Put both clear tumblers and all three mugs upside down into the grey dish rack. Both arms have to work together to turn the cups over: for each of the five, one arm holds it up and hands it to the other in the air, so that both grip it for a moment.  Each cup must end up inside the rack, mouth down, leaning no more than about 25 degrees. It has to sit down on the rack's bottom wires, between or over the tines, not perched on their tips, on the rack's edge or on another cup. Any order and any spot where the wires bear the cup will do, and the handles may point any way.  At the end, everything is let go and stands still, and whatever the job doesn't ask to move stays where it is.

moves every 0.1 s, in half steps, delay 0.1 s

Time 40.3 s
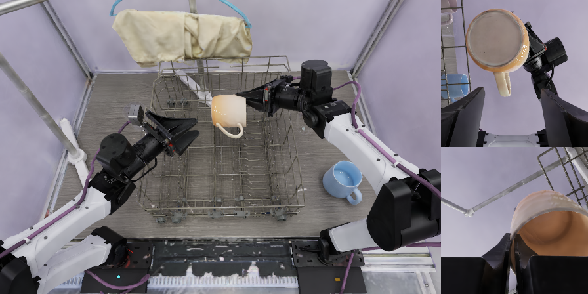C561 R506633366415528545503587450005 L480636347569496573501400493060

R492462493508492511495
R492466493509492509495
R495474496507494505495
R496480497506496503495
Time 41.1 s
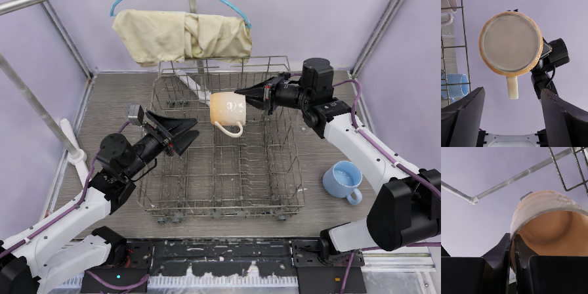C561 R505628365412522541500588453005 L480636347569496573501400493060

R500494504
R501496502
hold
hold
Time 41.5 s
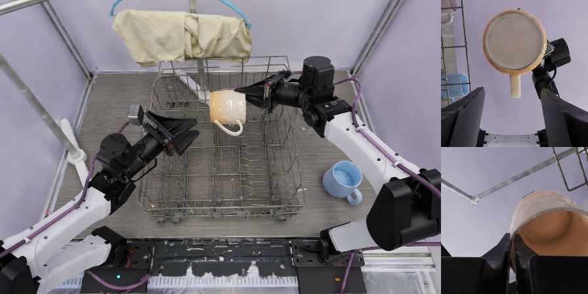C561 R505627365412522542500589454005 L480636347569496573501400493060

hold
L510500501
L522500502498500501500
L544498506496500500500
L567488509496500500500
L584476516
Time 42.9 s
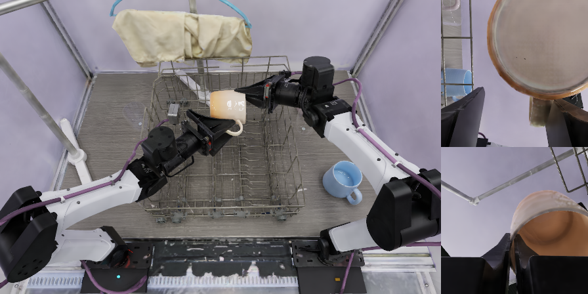C561 R505628365412522542500589454005 L503642349571506570506400501060

L503452510508494489488
L503454510508496489491
L503460510507496492500
L502464508507496492500
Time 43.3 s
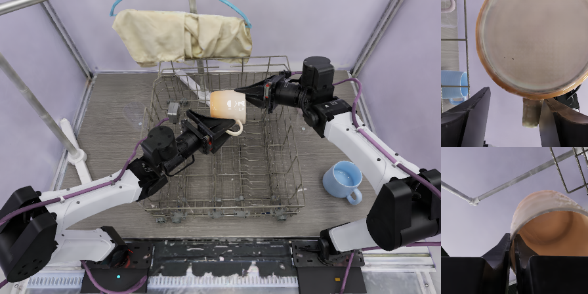C561 R505628365412522543500589454005 L504640349570503571505400500048

L501474506503496494500
L499488503503498496460
L502498499499500498460
L502502499500500500462
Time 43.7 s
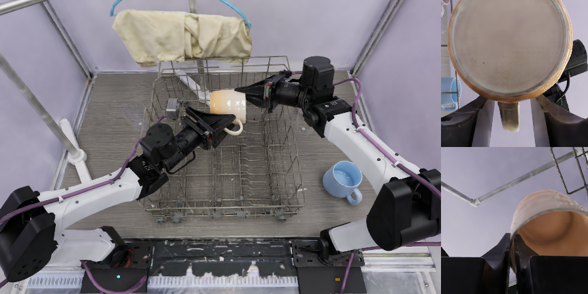C561 R506627366413522543500589454005 L504636350569500572502400498025

R496502493 L498498501503500501487
R496502493 L498498501503500501487
R496502493 L498498501503500501487
R496502493
R496502493
R496502493
R497502495
R497502495
R497502495
R497502495
R497502495
R497502495
R497502495
R497502495
R497502495
R497502495
R497502495498498501533
R497502495498498501533
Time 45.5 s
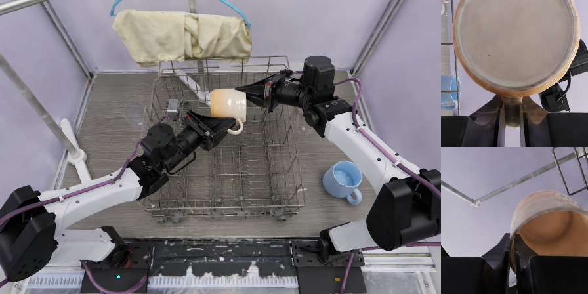C561 R506627366412522543499589454007 L504636350569500572502400498013

R499502498497500499529
R515506524501514497500 L499494498
R517504527503516496500 L499494498497500495490
R515504528503516496500 L499494498497500495490
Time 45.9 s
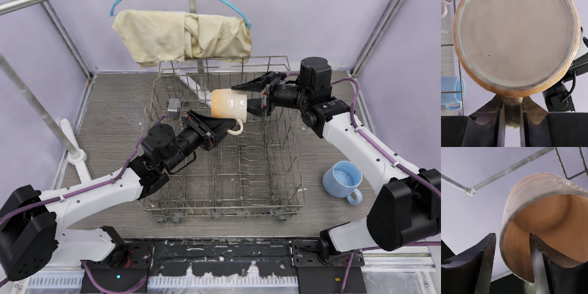C561 R503627362409521536502588452037 L504637350570500572504400496013

R514504526503514496500 L499494498497500495490
R521502523503512496500 L497496499497500495490
R530502518504510498500 L497496499
R555502513504508498500 L497496499
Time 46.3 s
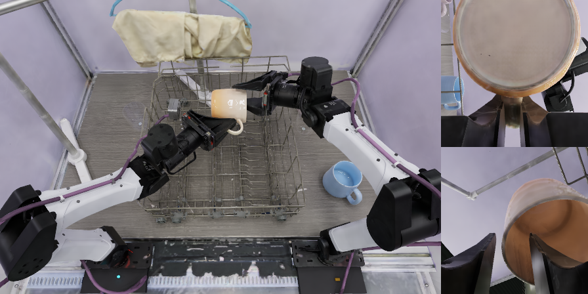C561 R505627364411522539501588452037 L504637350570500572503400497013

R574502505 L499496498
R601504502507506492500 L503498510504500507490
R620510498508506486500 L508498519506500515490
R639516492513516470500 L517500543514500538490
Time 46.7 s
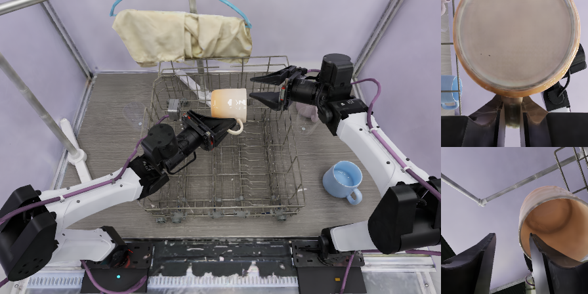C561 R518625367414521547497589455037 L504637350569500572503400498013

R649516489520524457500 L527502570521500559490
R653528471522530436500 L531506590530506584490
R652544458522532420500 L528520594534512600490
R645582439509530404500 L522548586534522613490
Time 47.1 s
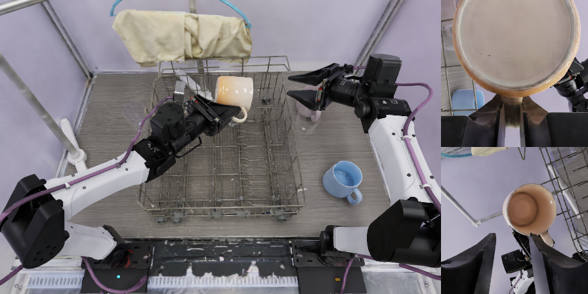C561 R543625368429531564508593464037 L508635361567509574525404489013

R639614429497528394500 L515574574531528620490
R627646419482522387506 L511596558529538623490
R620666412471516384506 L505608547527544624490
R613686406461512382505 L504614532525552621490
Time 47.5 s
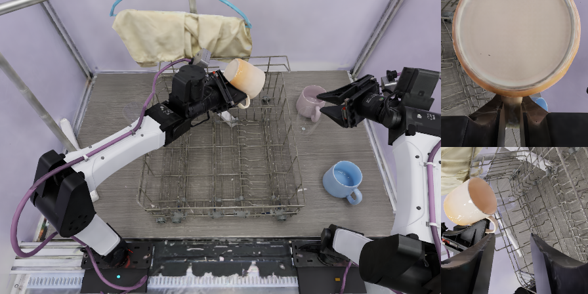C561 R563635359462553576544583464041 L513640375564531570566431470013

R612698405452508383500 L504614523523556617490
R603682414452506392500 L503610510522558607490
R596656425456502399500 L503602501519558597490
R579614445465502419500 L501580486514550576490
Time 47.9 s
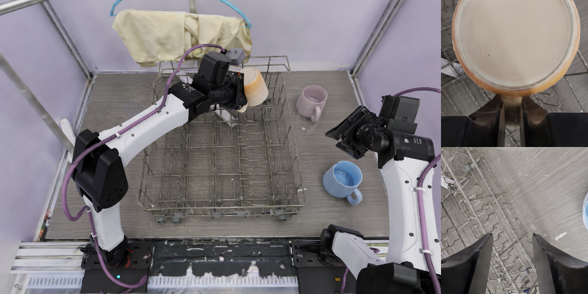C561 R576659345499575566574545450043 L515656383557555561581473448013

R567580464476502436500 L499556482509540559490
R549544485486502458500 L492526486507526537490
R535530492492500473500 L489502492506516524490
R521520497493500483500 L489490497505508513490
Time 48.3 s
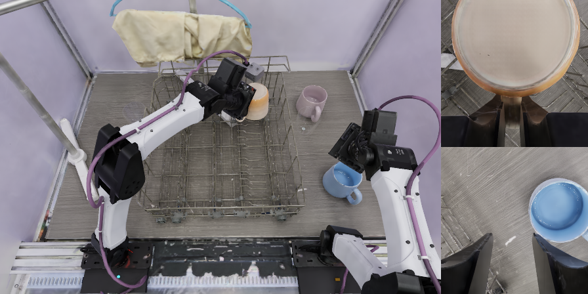C561 R584669339521579558582518446043 L517666381553567553574495432013

R514522497493498488500 L494488497503506510490
R510522497492498490500 L495488496502504508490
R507524496492498493500 L495488496501502506490
R505522497493498495500 L497492495
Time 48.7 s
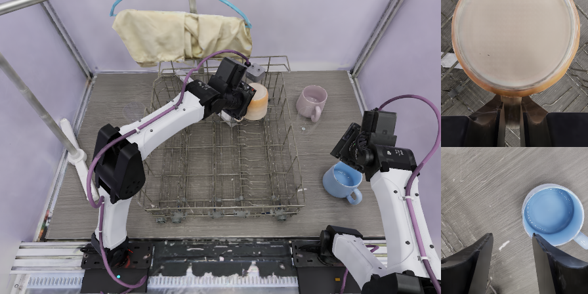C561 R586670339524578558583514446043 L516665381552567553572499431013

R504516498494500497500 L497500495
R503510501 L498504492
R500504500 L500504496
hold
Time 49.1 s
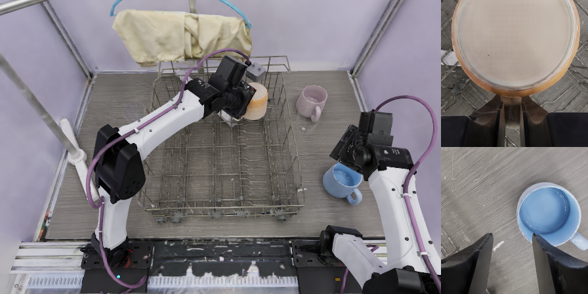C561 R586672338526579555583511446043 L516665380550569552572500430013

hold
L503498501
hold
hold
L503498501
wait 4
R499506503 L501506502
R501514506 L500512500
R504534511 L502536499
R508552519 L500562496
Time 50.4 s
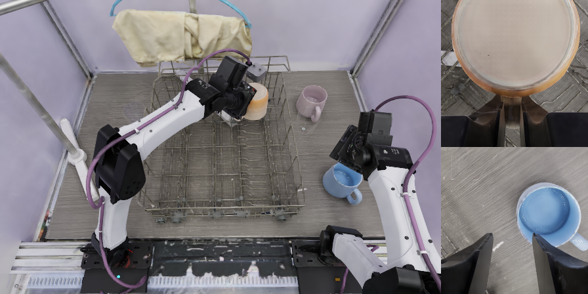C561 R587673339526579555583510446043 L516665381551568553572500430013

R511568524 L496594493499498503490
R513572527 L495606491
R511566528507498501500 L499594498
R510558526509498500500 L502582504
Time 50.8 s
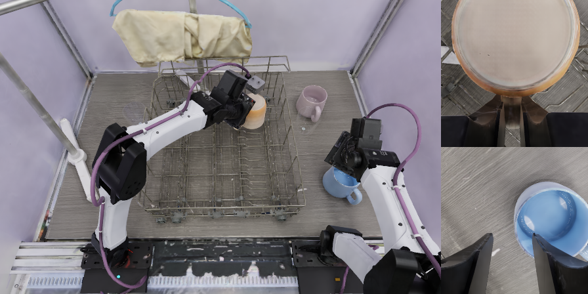C561 R587684340526581552583509445043 L515678379549570552572501430013

R508546523512498500492 L504566507
R505538522510498501492 L503558505
R503526519509498500494 L499546503
R504518516507498501500 L497538499
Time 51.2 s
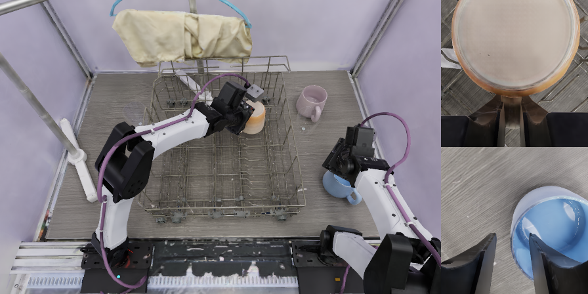C561 R587693341526581553583510445036 L516685380550568553572501430013

R504508511506498499500 L494530497
R502504508 L493528495
R501502506 L492530493
R502504504 L491530491
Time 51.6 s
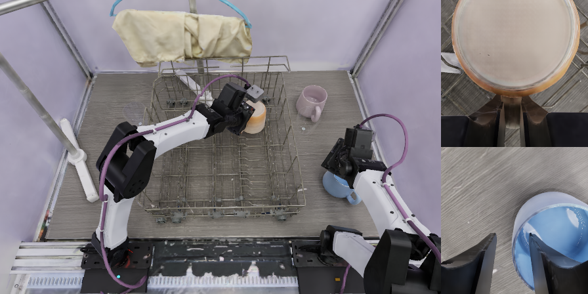C561 R588694342526579555583511446036 L517686381551567554572502430013

R503504501 L491530491
R503506501 L491530491
R500506500 L491528491495500503490
R500504500 L494518494
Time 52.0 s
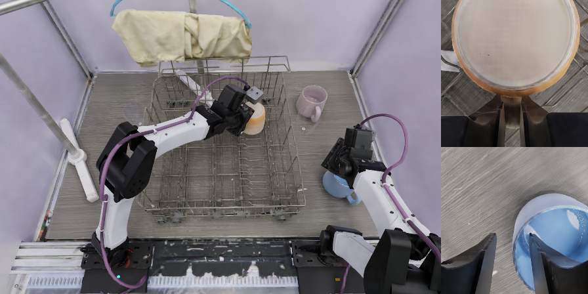C561 R588694343526579556583511446036 L516688380551567554572502430013

L496508497
L496506497
L496506497
L496506497
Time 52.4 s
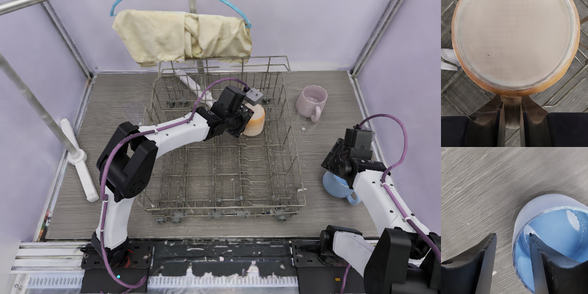C561 R588694343526579556584511446036 L516689380551567554572502430013

L496506497
L496506497
L495506498
L496506497
L496506497
L498506496
L496506497
R500500500498500501464 L496506497498500501525
R500500500498500501464 L498506496498500501525
R500500500500500500476 L498506496498500501523
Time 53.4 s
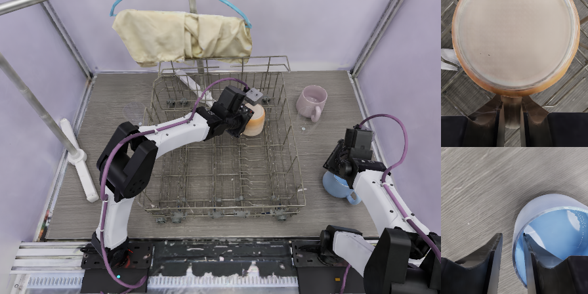C561 R588694343525579556584511446014 L516689380551567554572501431024

L497506495
L495506496
L495506496
L496504497
R500486500 L493498492
R500476500 L490490490
R500440500500500504496 L483462482
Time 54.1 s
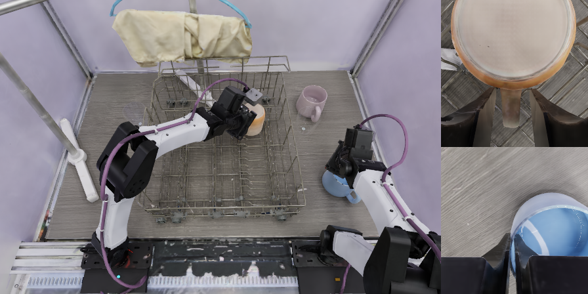C561 R588694343525579556584511446005 L516689380551567554572501431037

R497406504499500507496 L479430477
R490358508506500519496 L469378464502494495500
R483322514514500529496 L460334456504490486500
R463304511517502548496 L446306438506478474500
